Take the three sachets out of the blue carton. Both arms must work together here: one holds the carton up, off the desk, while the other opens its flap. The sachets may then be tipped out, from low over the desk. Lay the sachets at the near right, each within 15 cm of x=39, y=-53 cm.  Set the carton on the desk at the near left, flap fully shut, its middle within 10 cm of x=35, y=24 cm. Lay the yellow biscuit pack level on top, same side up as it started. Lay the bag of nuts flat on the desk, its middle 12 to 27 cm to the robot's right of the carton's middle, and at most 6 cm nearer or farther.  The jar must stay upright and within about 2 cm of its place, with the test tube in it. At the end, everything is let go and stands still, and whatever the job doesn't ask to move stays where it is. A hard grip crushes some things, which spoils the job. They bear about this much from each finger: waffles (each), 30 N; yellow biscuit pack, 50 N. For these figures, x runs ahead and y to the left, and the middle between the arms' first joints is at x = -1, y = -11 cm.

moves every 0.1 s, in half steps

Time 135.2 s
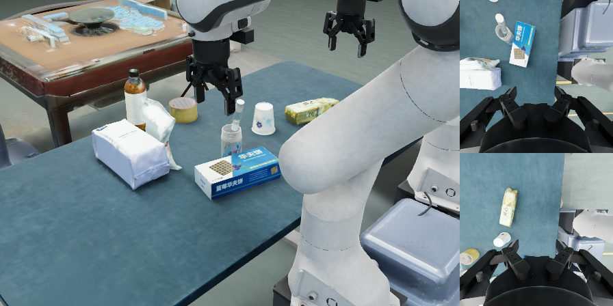C531 R581615579502600497570496429085e661528497 L493614491504600500570497429085e573528407

R489518492490512500460 L494518505500488493460
R475536484480524500460 L487534511500474483460
R465554477471534499460 L481552516500462476460
R458566477467540498460 L473562520500456470460
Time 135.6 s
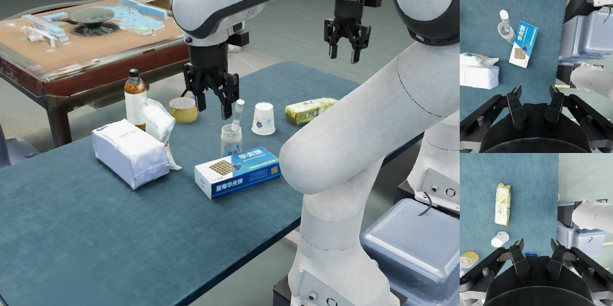C531 R578619576500599488562491422059e659526500 L492618492509600501577494437060e571527410

R454570479465542497460 L470566525499454467460
R451570482465542497460 L468566526499454467460
R450568483465544497460 L469566529499454467460
R450568483464544499466 L469564529499452467464
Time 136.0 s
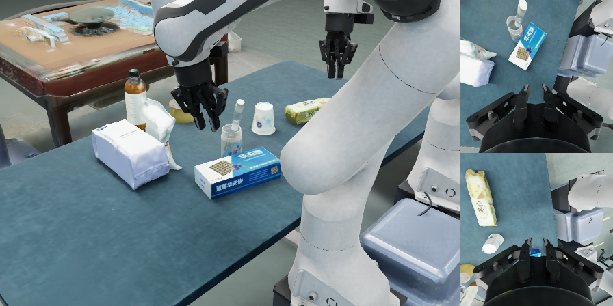C531 R572629571496596472545476414021e650522508 L489627494523597505587482454024e561522419

R449568482464544499476 L467564528499452467473
R449568482465544497485 L468564526499452467482
R449568482465542497494 L468564526499452467490
R448568480465542497500 L468564526499454467500
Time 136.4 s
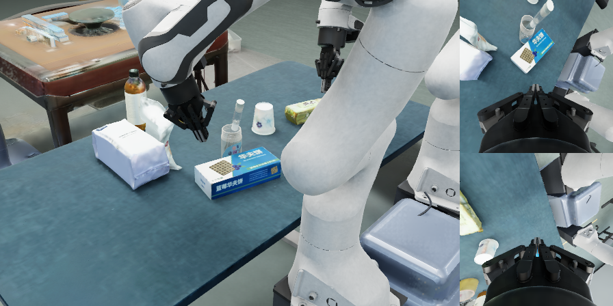C531 R566638568489589457527461412002e642520518 L486635497535593512592469475002e550520428

R448568480465542497500 L467564528499454467500
R450568481465542497500 L466564527499454467500
R450568481466542495499 L466566527498452469499
R449570482466542495499 L464566526498452469499
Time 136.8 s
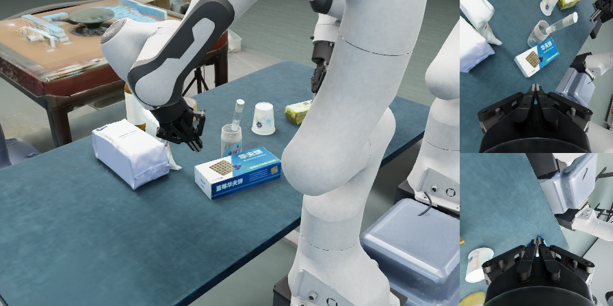C531 R560647564478581445509445417002e633520527 L482643500544587522589456495002e540520436

R449570482466542495499 L466566527498454469499
R449572482466542495499 L466566527498454469499
R451572482466542495499 L464566526498454469499
R453574483466542495499 L464568526499454467499
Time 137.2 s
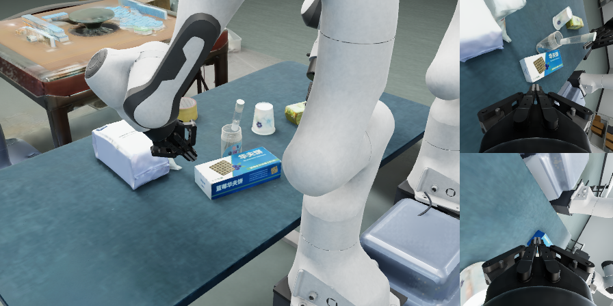C531 R553655560466570437492431428002e624522536 L479652503550580533581443514002e529523444

R453574483468540496499 L464568526499454467499
R453576483468540496499 L465568524499454467499
R450580481468538496499 L467566525499454467499
R448584480470538498499 L470564525500454466499
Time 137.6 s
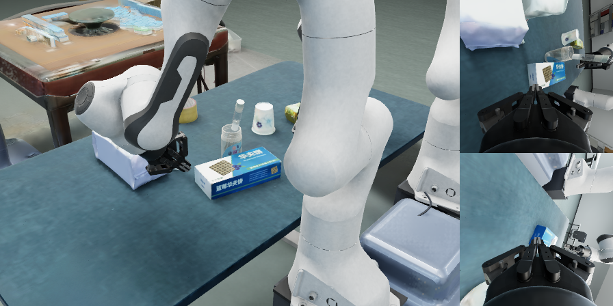C531 R546664556452560435476421444002e615526545 L474661506551573544568433531002e519527450

R448582477477528498499 L472560524501458468499
R450578476483516500499 L476556522501464471499
R455568480490508500499 L481548523502470474499
R465550487 L486534519503478480499
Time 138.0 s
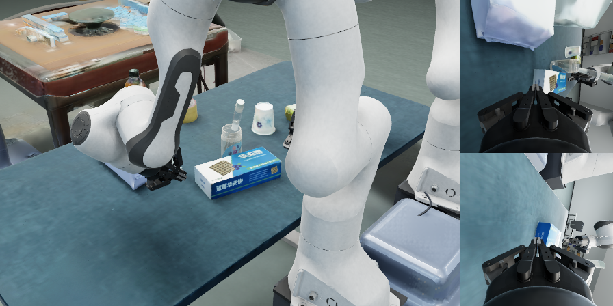C531 R541672553446554435470416454002e606532551 L472668508551568553555427541002e512531455

R476534492 L493530520502484484499
R487520498 L500526520502488487499
R490514500 L506524519503490490499
R493510500 L509522519503492490499
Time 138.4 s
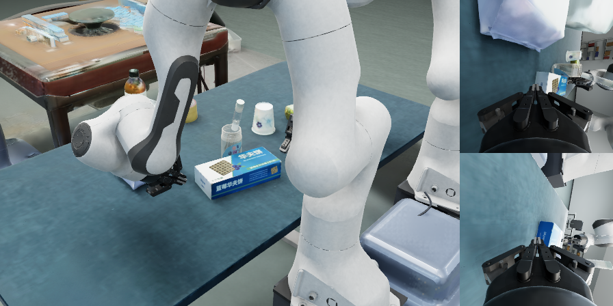C531 R539675553446553435470415456002e603534553 L472672509551566556549425545002e509534457

R494510498 L509522519503494492499
R497510498 L507524518503494492499
R498510496 L505524516502494494499
R498506499 L505524516502494494499
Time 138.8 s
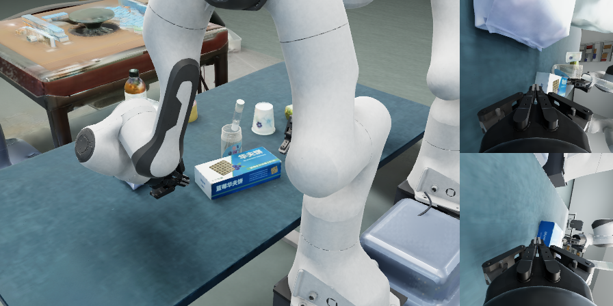C531 R538676552446553435470416455002e602534554 L473674510551565557546424545002e508535458

L502520514502496497499
L499516512
L496514509
L496512509
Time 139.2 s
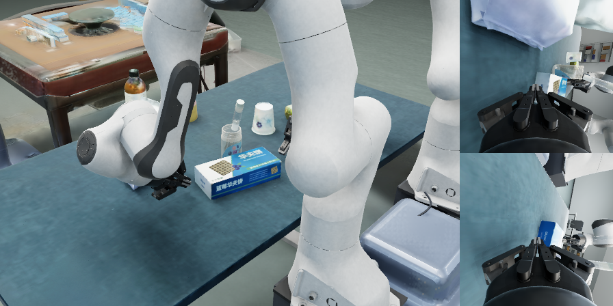C531 R538677552446554435471416455002e602535554 L474675511552564557545423546002e507536459

L496512509
L498510506
L498508503
L497506500
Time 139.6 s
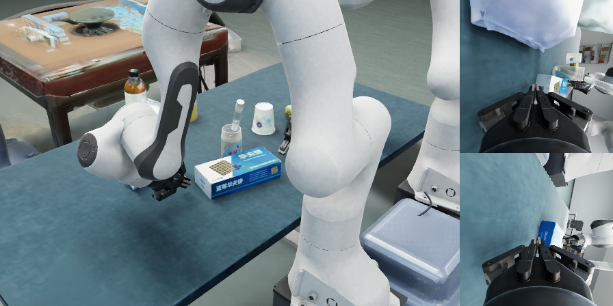C531 R538677552446554435471416455002e602535554 L474676512551563558544423546002e506537460

hold
hold
hold
hold
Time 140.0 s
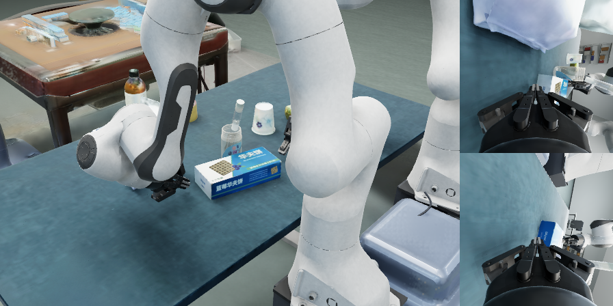C531 R538677552446554435471416455002e602535554 L473677512551563558544423545002e505537460

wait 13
R490506483500504500499 L514504505500502500499
R478514466500506500499 L526512512500506500499
R469516460 L534514518
R468518459 L540516519
